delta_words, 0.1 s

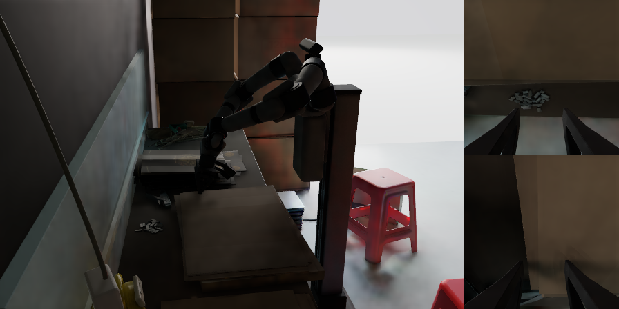R -135 814 1805, -26 96 -6, 16 -1 -99, 38. L -116 705 1578, -26 97 -3, 14 1 -99, 39. Camera 872, 0 34 94, 100 0 0

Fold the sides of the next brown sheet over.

R up 2 away 1 tipaway 0 open 1 L right 0 tipaway 0 open 1
